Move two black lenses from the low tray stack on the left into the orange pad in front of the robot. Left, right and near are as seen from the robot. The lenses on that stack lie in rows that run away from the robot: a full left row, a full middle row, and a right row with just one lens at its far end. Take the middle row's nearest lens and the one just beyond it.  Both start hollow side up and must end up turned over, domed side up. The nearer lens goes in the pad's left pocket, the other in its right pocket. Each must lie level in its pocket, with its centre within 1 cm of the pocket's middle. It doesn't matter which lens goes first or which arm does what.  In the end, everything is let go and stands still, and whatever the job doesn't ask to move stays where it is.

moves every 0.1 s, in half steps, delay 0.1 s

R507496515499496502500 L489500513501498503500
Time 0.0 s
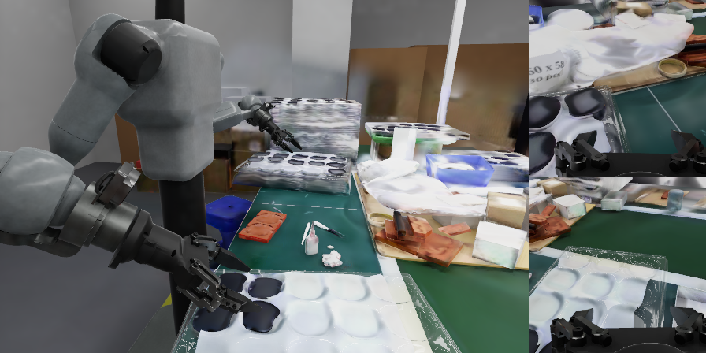C518 R497576341581556517521500402090e381559396 L535576561570556456449496414090e407555554

R515492531499492502500 L478498526502494505500
R528484559496484505500e470468464 L460498547505490510500e457454527
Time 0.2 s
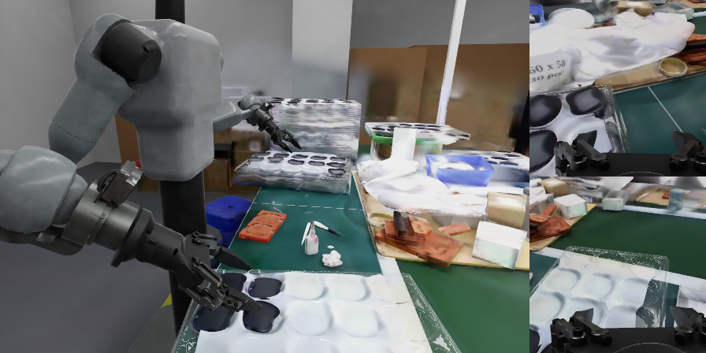C518 R498575344580557519523500403090e380558395 L533576564570557457450496413090e406553555

R537480577495480507500e465458448 L447496560507488515500e445436536
R543476600494472511500 L432498578510484520500
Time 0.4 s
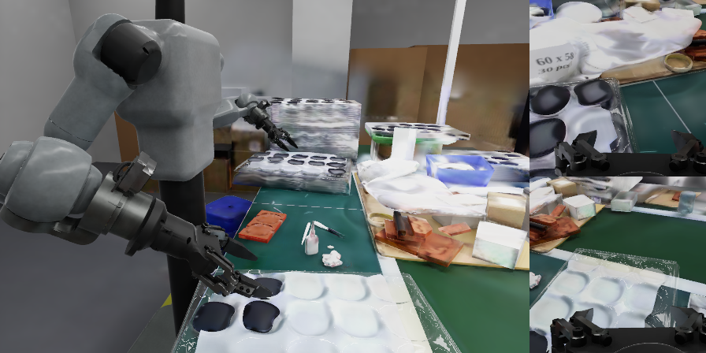C518 R502573351578558523528500404090e378555391 L528576570568562461454495411090e401549558

R550472611495470509500 L428496585510482520500
R555468615493468508500e510462404 L424498590512482521500e448428522
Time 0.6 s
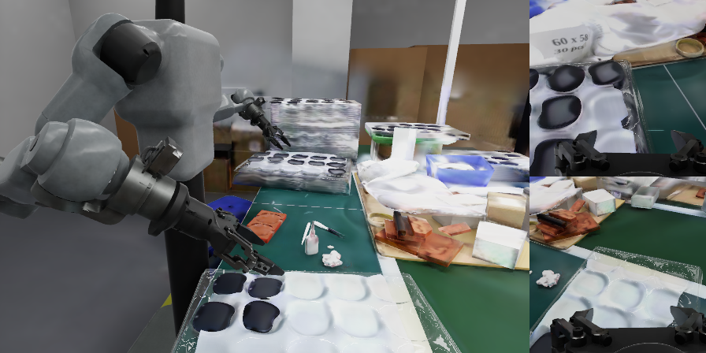C518 R505572359574561528535500406090e377553386 L523575576567566466459495409090e398544560

R558466614493468508500e488386341 L425500592512482521500e448418526
R551472615492466510500 L422506595512480521500
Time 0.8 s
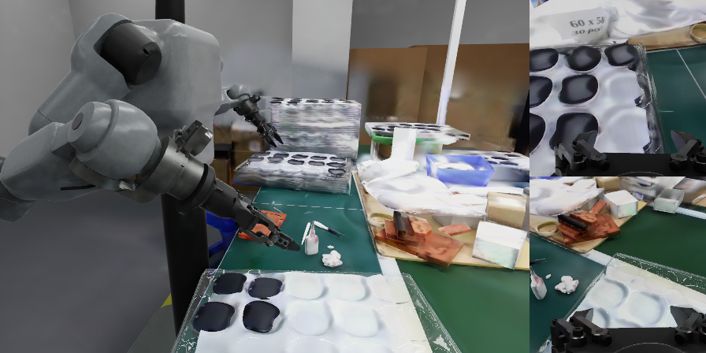C518 R512567369571562534543500410090e378547376 L515575585564572473465496407090e393538562

R538486620488464515500 L424508596510480520500
R535488606489468513500e581336338 L436512586509482518500e473436518
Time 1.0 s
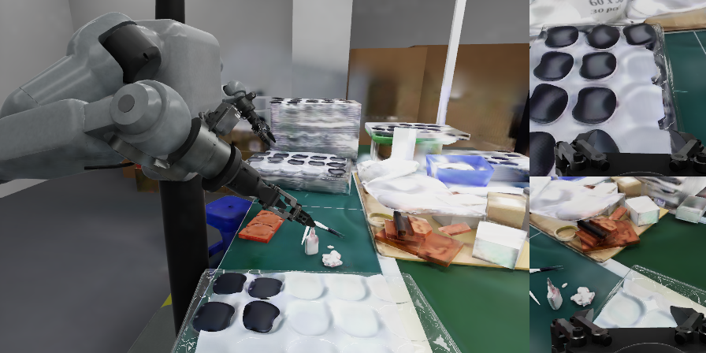C518 R518563380566564539552499414090e378532357 L508575594560577480471497404090e389531564

R529490593492470512500e600368374 L446514574507484517500e477436522
R521494567493478508500 L457514555505490515500
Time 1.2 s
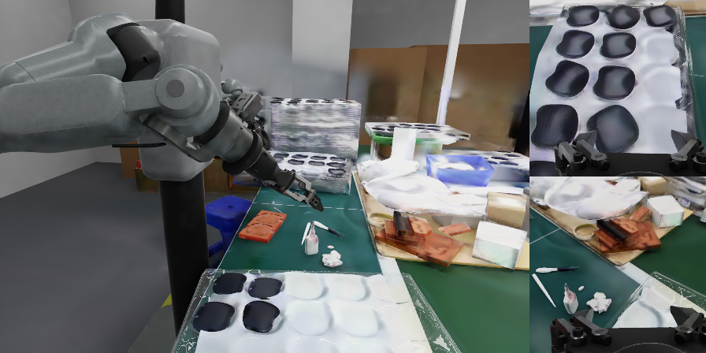C518 R522561392558568545562500421090e388515341 L501577604556582486479498402090e387524566

R519494549494484506500 L470512543505492510500
R512496532497490503500e548452466 L484510526504494506500
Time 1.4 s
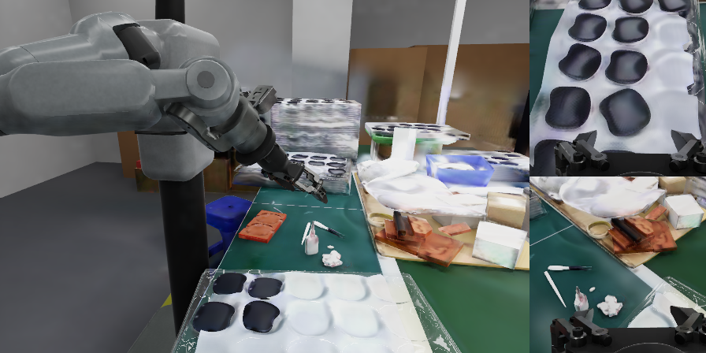C518 R523561396555570546565500424090e393509336 L499578607554584488481499402090e386522567

R509496518497492501500 L490506518e493474508
R502502505 L495504509e493476508
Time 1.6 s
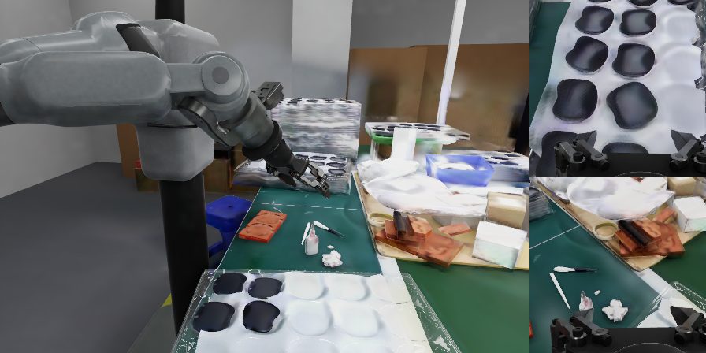C518 R525560399553570548567499426090e398506333 L497579609553584490482500402090e386521567

L494504504
hold
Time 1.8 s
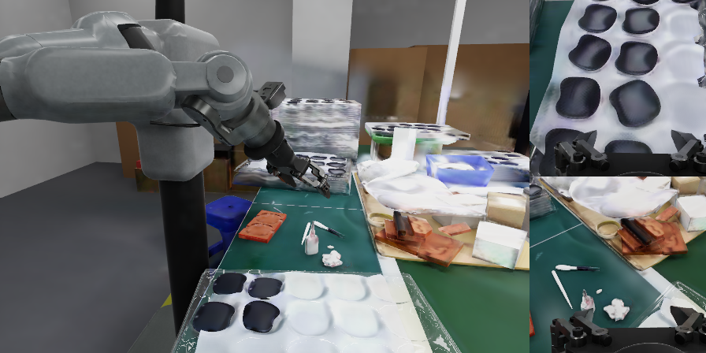C518 R525560400552571548568500427090e399504332 L497579610552585491483500402090e385518568

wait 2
L505506498500494500500
L511510493500488500500
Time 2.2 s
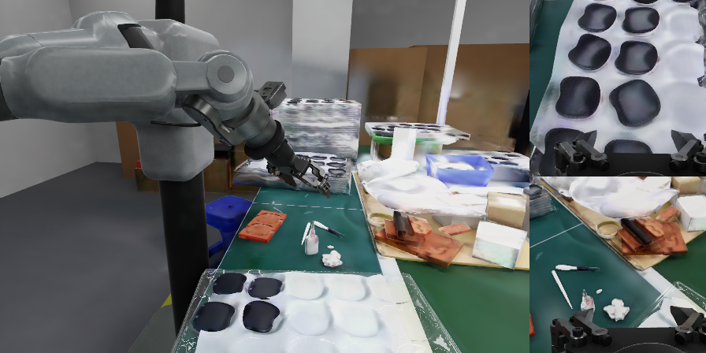C518 R525560400552571548568500427090e399504332 L497579610552585492484500401090e385519568

L521514484500480500500
L527518482500474500500e487360542
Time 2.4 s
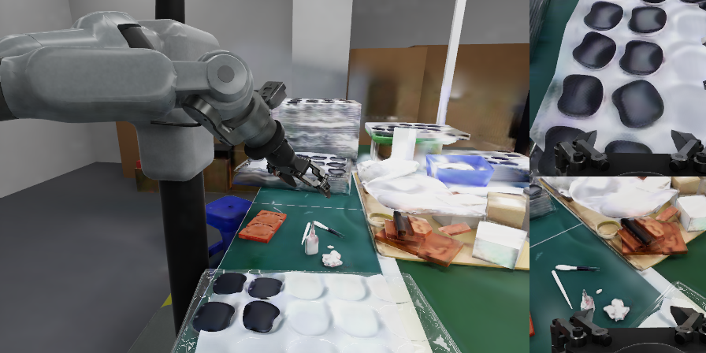C518 R525560400552571548568500427090e399504332 L500580610555583496492500400090e384512569

L516530480500474506500e502372543
L514532477500476506500
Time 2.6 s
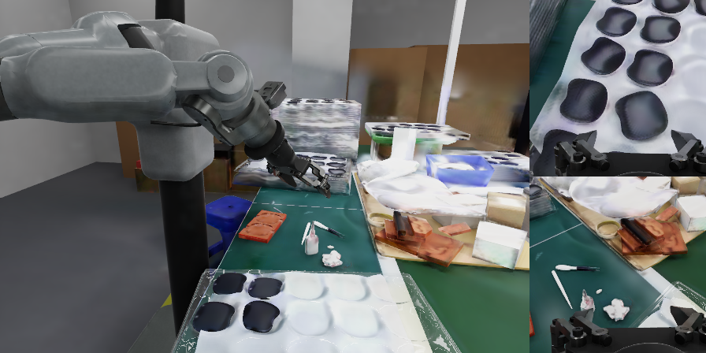C518 R525560400552571548568500427090e399504332 L502581609554584501501500400090e384504572

L520528479499474502500
L524526479499474502500e520476526
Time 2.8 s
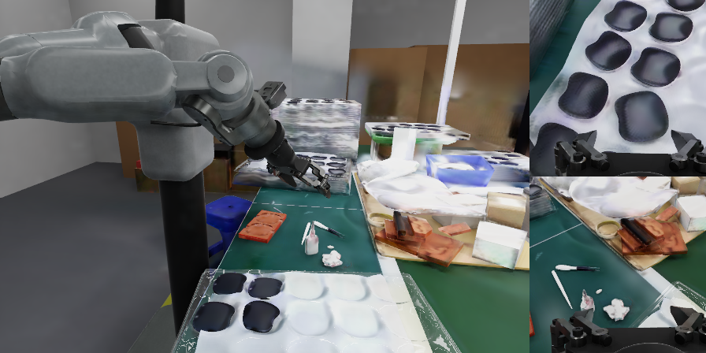C518 R525560399552571548568500427090e399504332 L504584608553584506511500401090e385497575

L527534482499480502500e528492529
L533540484499486502500
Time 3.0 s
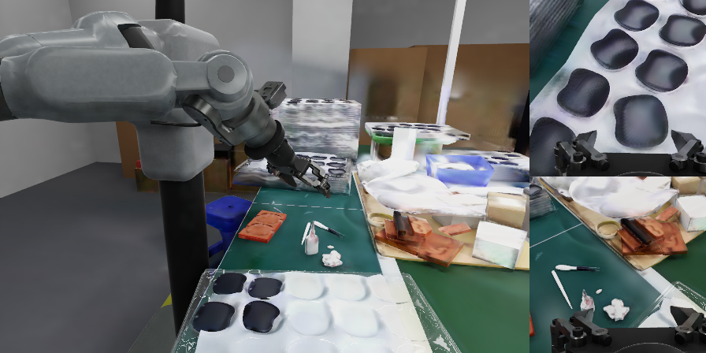C518 R525560399552571548568500427090e399504332 L507587607552585511520500402090e387496578

L531540490498492499500
L529536495e537492534
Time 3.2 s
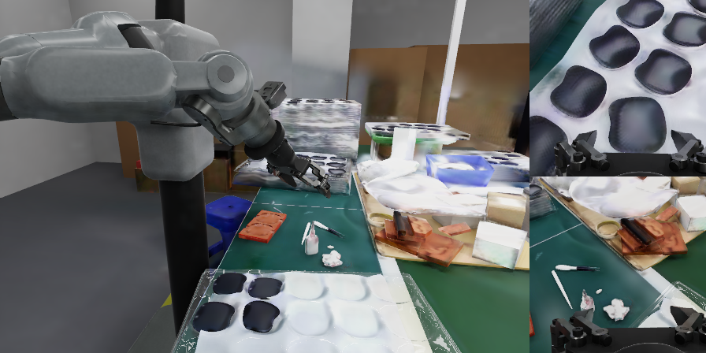C518 R525560399552571548568500427090e399504332 L510591606551585513525500403090e390498580

L518530502e538466537
L507526505
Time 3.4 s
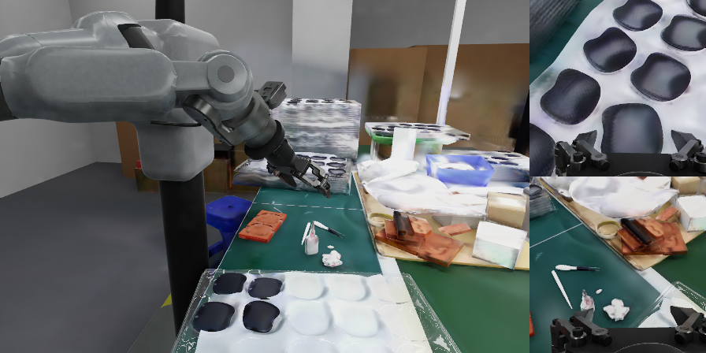C518 R525560399552571548568500427090e399504332 L513594605552584513525499403090e393498583

L502516505
L505510504e524466521
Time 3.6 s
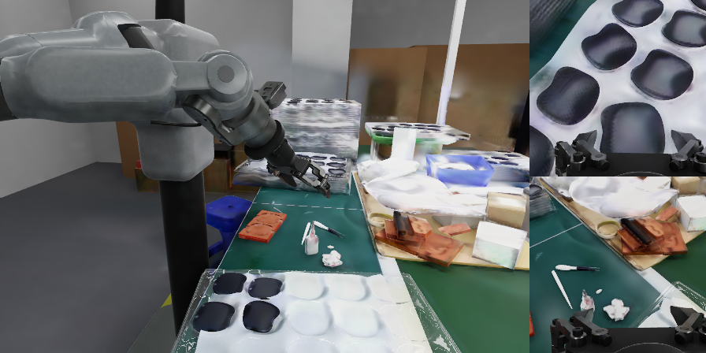C518 R525560399552571548568500427090e399504332 L513597606551585513525500403090e397495586

L504502499500500500482e526452522
L496500501501500503482
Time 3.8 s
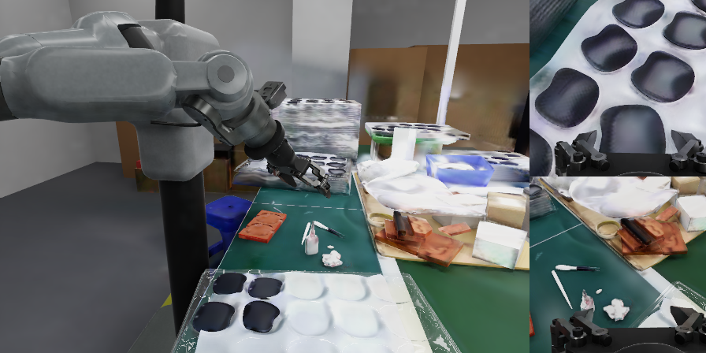C518 R525560399552571548568500427090e399504332 L514597605551585513525499403085e399492588

L497496501502500501479
L503496499500500500489e505488504
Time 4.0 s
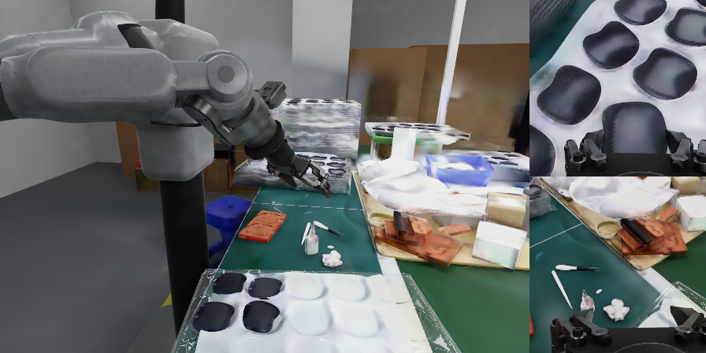C518 R525560399552571548568500427090e399504332 L514597606551585513526500403074e400490589

L501498498500500500490e507488505
L502498501500502500491
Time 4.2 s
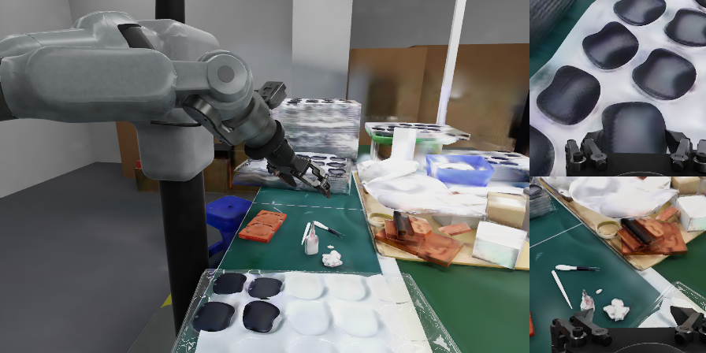C518 R525560399552571548568500427090e399504332 L514597606551585514526500403074e400489589

L500498500500500500491
hold
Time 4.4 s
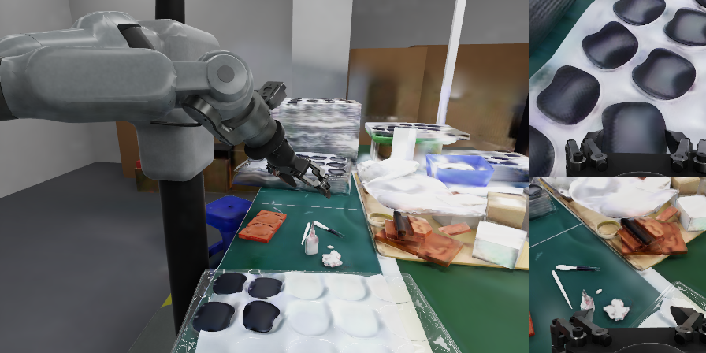C518 R525560399552571548568500427090e399504332 L514597606551585513525500403074e400488589

hold
hold
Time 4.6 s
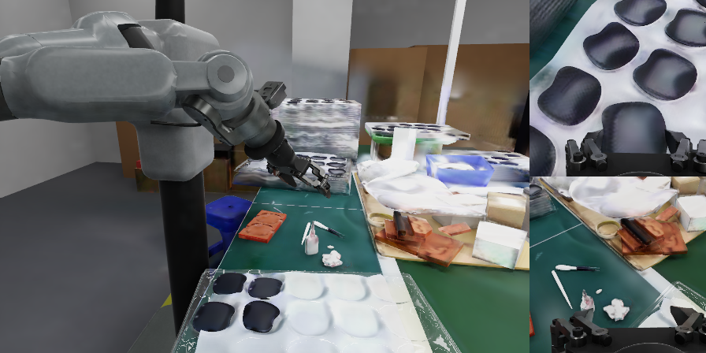C518 R525560399552571548568500427090e399504332 L514597606551585514526500403074e400488589

hold
R498496512505500504500 L501482496
R498494523510500508500 L501464496
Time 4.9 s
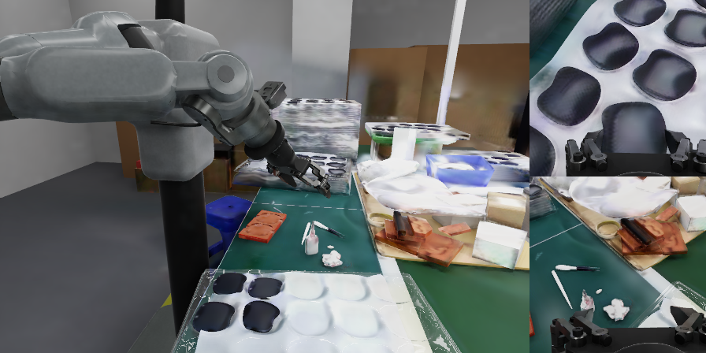C518 R525560400551570549568502427090e400503331 L514596606551585513526500403074e400488589

R501490539517498512500 L502438484500508489490
R502488549522496516500 L501422473497516480490e452458462
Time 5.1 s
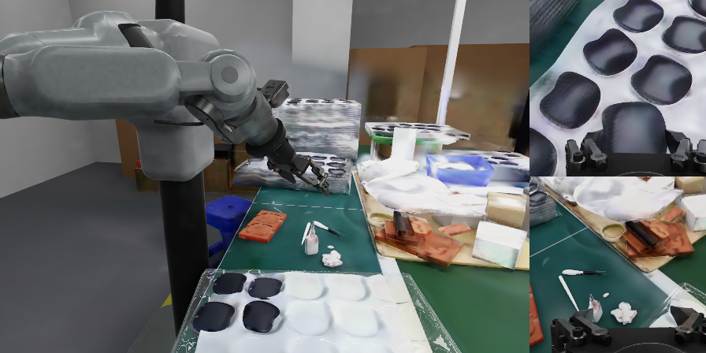C518 R525559403549570552568507427090e402502330 L515592605552584513525499403074e398487587

R502484560525494519500e564448476 L498412453495522471490e435466443
R501482568529492521500e574442475 L499408438496526465490
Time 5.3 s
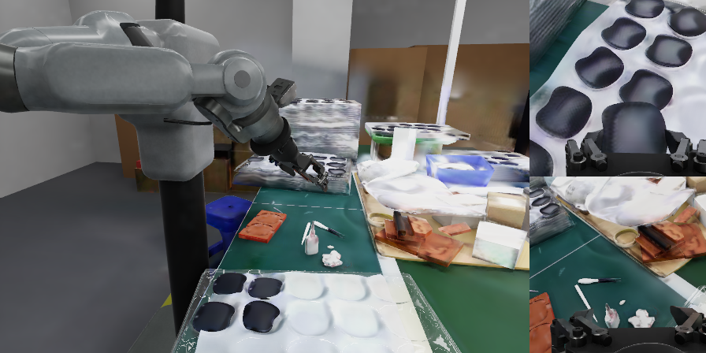C518 R525556410543566561568521430090e408498328 L515581600563578506515495401074e391483581

R499486574530492523500 L499416419494526462490
R498490573531492526500 L501422411494528462490e434530424
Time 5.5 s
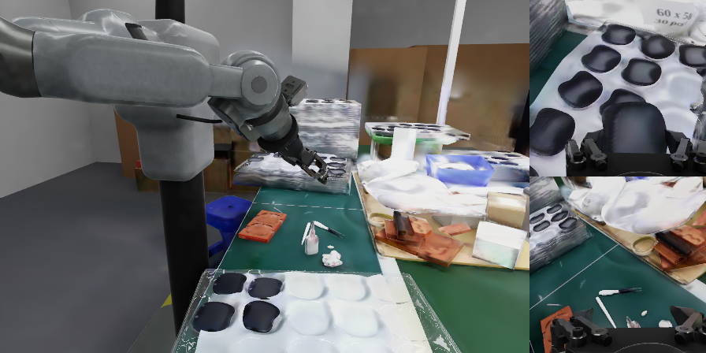C518 R525554418537561570567534434090e416492326 L515571592574568498505492400074e384483574

R498488573531492526500 L501432401492528461490e441550426
R495490575531492526500 L507434401491526459490
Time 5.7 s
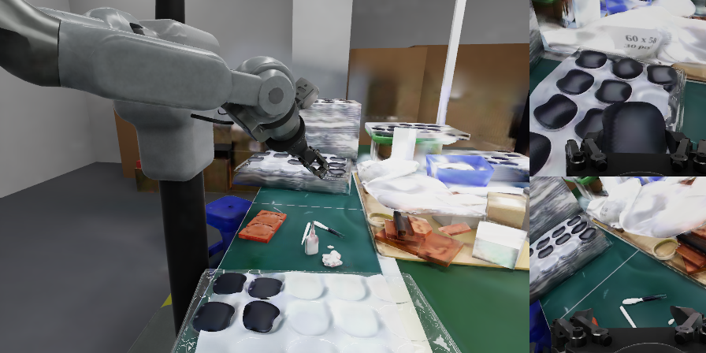C518 R525552425530555578565547441090e423488325 L515564583581557488493489401074e378485567

R495490575529492525500 L507442394492528461490
R495490575529492525500 L507448394492528461490
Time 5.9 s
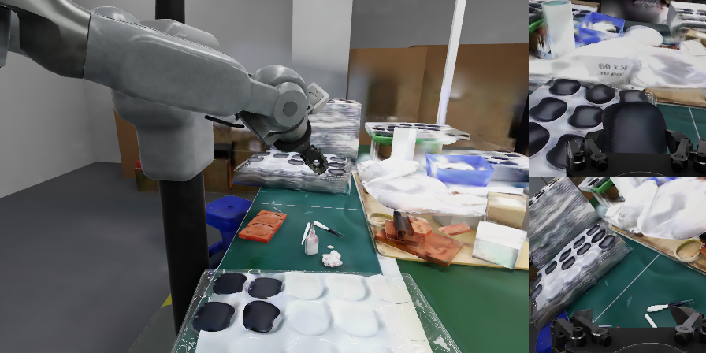C518 R526550431526550583563556446090e430485325 L516559574586547481484489402074e375489563

R494490576531492526500 L508452393492528461490e485552469
R492492576531492526500e602466517 L507454390492528461490
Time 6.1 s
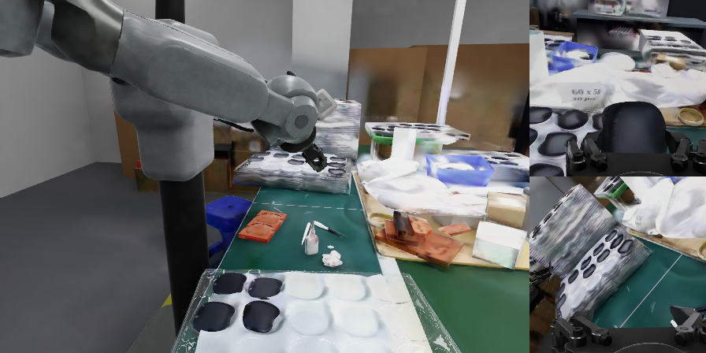C518 R526548439520542589559567455090e438482325 L516554564589534471473490404074e373492559

R492492576531492526500e605474522 L509456389493528459490
R492492576529490525500 L512458388493528459490
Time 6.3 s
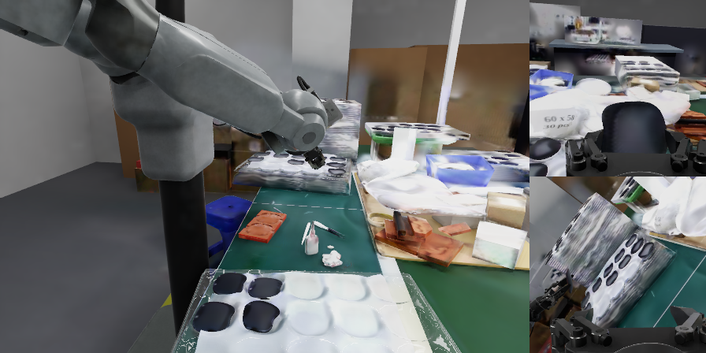C518 R526545448514529595552579468090e450479327 L517548550589517458459493409074e373500557

R494490576531490526500 L514460388491528461490
R494488578531492526500 L515462386491530461490
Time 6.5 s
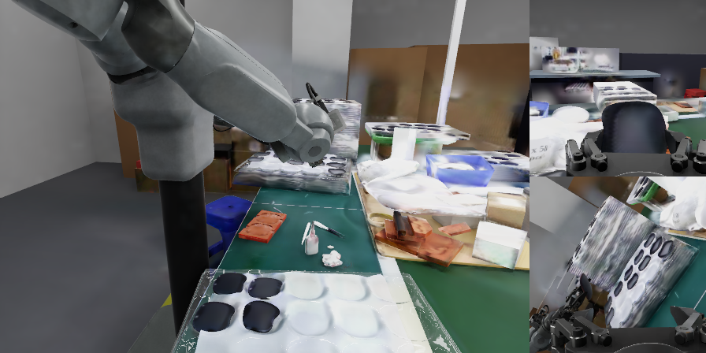C518 R526543456509519598545587479090e460479330 L519543538586503449449498414074e374507557

R494488578531492526500 L516466387492530461490
R494486578534492525500 L518468390492528461490
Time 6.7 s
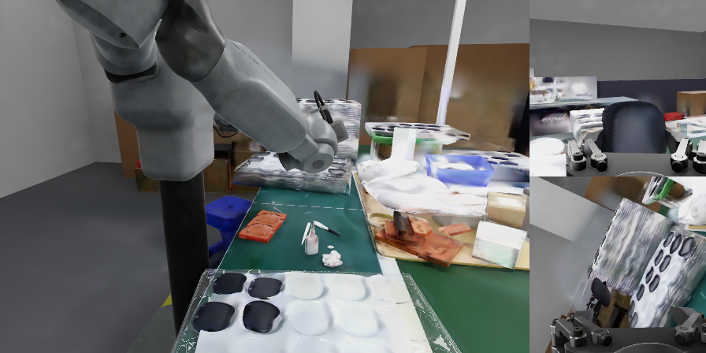C518 R526541463506508599538592490090e468481333 L520539527580490440440503420074e378515559

R496488579534492525500 L520468388492528461490
R493488580531492526500 L523470387492530461490
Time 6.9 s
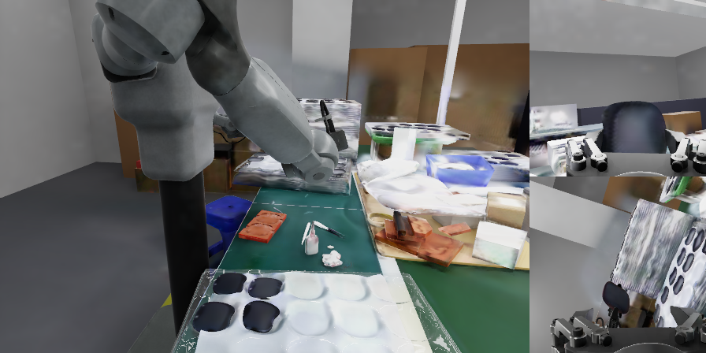C518 R526539470504496600530595502090e476486337 L522536515571478433434510426074e384525561

R492488571528492523500 L522476402493526466490e576624478
R493488561526492518500 L521482416494522470490e570618457
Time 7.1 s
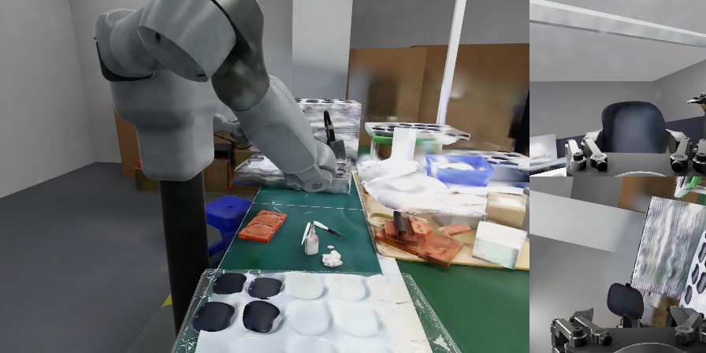C518 R526537477503486599522597513090e483490342 L524533504560468427428518433074e391537560

R497492545519494513500 L521486442493514476490
R496494537514496509500 L515488457496512482490
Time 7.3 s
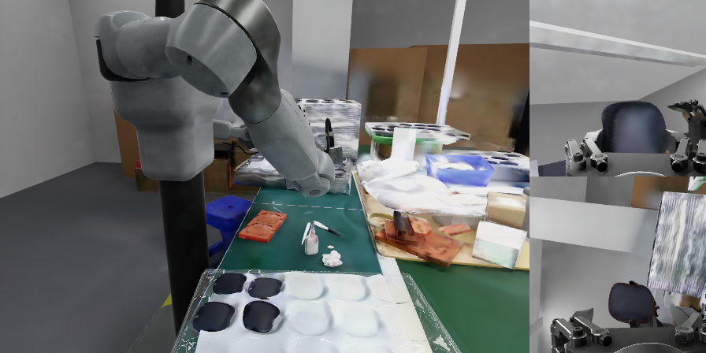C518 R526536482502479598517597520090e487494345 L526531498553461425426523436074e397545557

R496496522508498507500e511526512 L507498473499508491490e529542472
R495498513505498504500 L506500483499504496490e516534465
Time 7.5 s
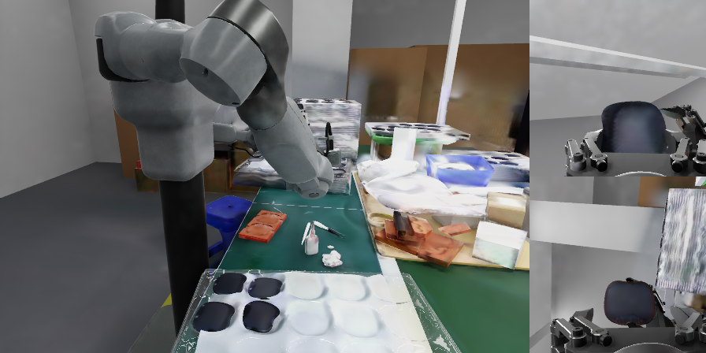C518 R525535484502477597515596523090e489496347 L526531495550459423425525438074e400549555

R501498504 L504500495
hold
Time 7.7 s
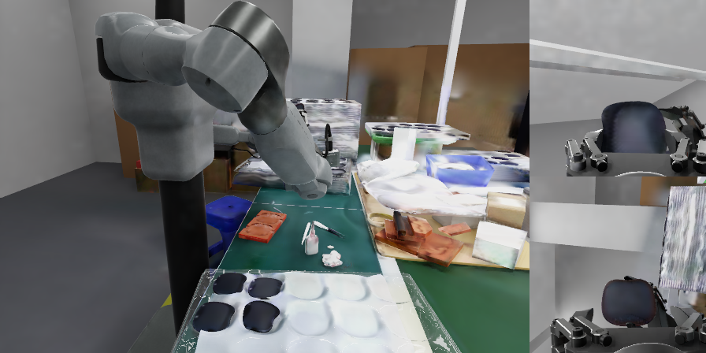C518 R525535485502476597514596524090e489498347 L527530494548458423426526439074e401552552

hold
hold
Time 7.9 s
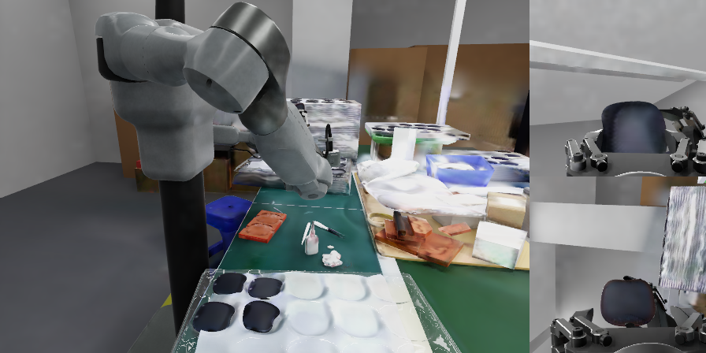C518 R525535485501475597514596524090e489498348 L527530494548458423425526439074e401552552

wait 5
R497498509
R495494521
R492490540500496500500
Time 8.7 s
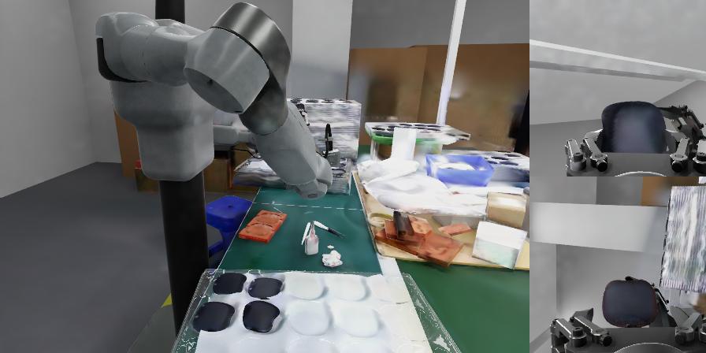C518 R525535486502475597514596524090e490498348 L527530494548458423425526439074e401552552

R490486554
R491486550
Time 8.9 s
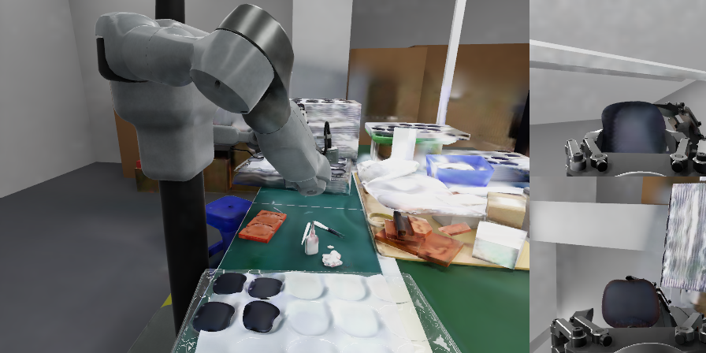C518 R525534492501475597514596524090e492498350 L527530494548458423425526439074e401552552

R490488539500496500500
R495494526
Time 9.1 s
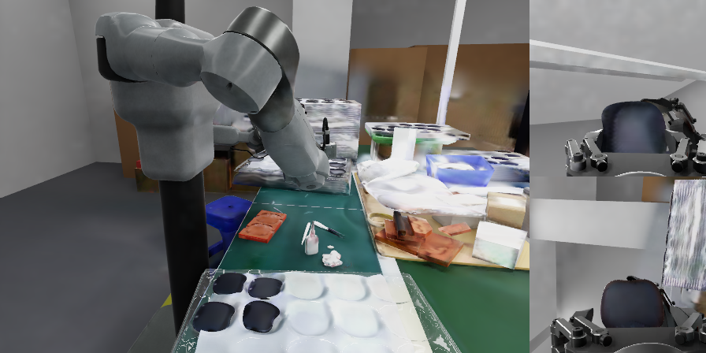C518 R524532496500475597513596525090e494499352 L527530494548458423425526439074e401552552

R499496521
R500498513
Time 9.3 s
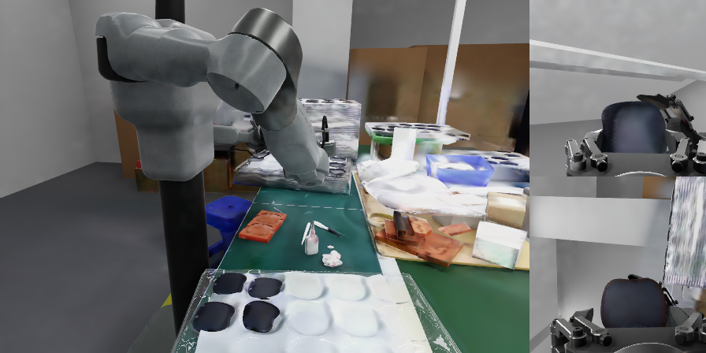C518 R524532498499475597513596525090e495499354 L527530494548458423425526439074e401552552

R499498508
R501500504500500500475
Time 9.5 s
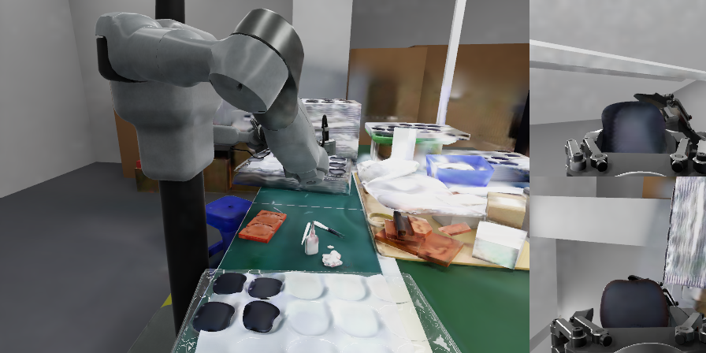C518 R524531498499475597513596525090e496499354 L527530494548458423425526439074e401552552

R499500502500500500475
R500502500500500500482
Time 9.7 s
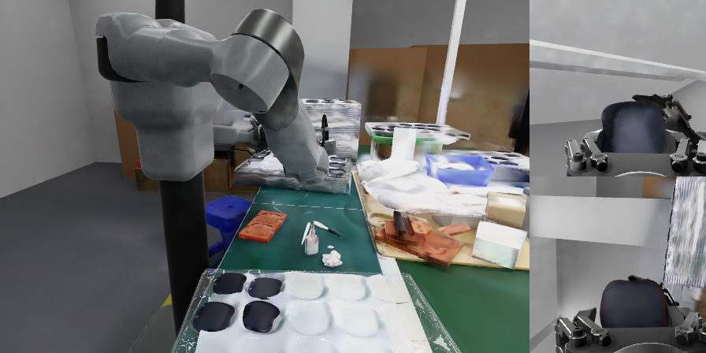C518 R524532499499475597513596525076e496499354 L527530494548458423425526439074e401552552

R500500500500500500490
R500500500500500500490
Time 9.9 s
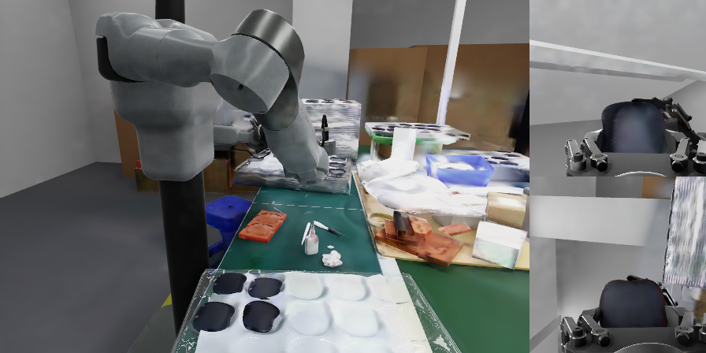C518 R524532499499475597513596525076e496499354 L527530494548458423425526439074e401552552

R500500500500500500490
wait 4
L500500500500500500517
L500500500500500500517
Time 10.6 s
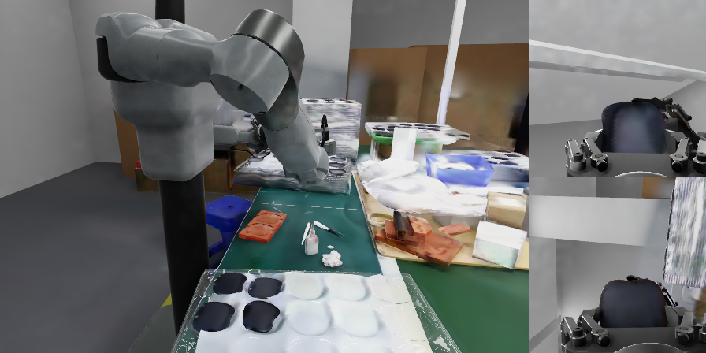C518 R524532499499475597513596525076e496499354 L527531494548458423425526439075e401552552

L502500501500500500513
hold
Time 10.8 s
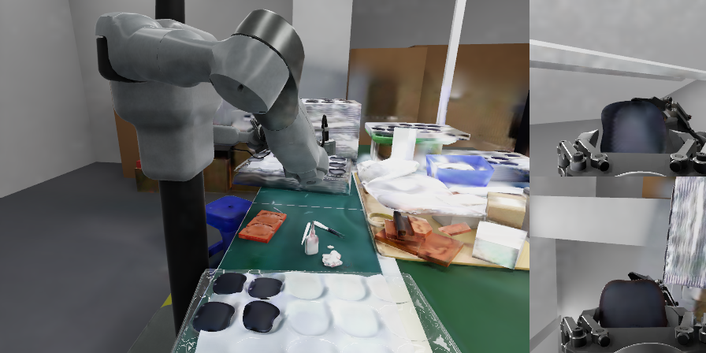C518 R524532499499475597513596525076e496499354 L527531494548458423425526439089e401552552

hold
hold
